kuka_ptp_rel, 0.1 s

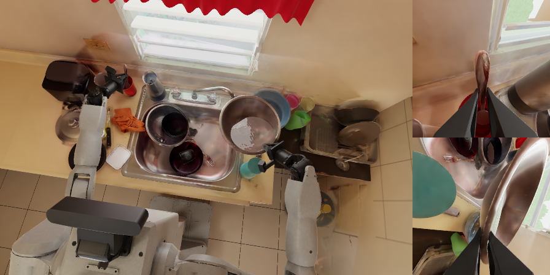R joints 23 -52 -26 115 21 35 60, 467 -425 369, 52 50 -70, 55 43 72, 9. L joints 18 20 0 -79 10 28 27, 775 320 281, 87 -33 -37, -35 -94 1, 16. Camera 198 -197 1304, 28 4 -96, 14 -99 0

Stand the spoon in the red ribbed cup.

R: GRIP(0.0)
L: PTP_REL {A1 -0.02, A2 -0.03, A3 -0.04, A4 0.31, A5 -0.02, A6 -0.37, A7 0.01}
L: GRIP(0.0)
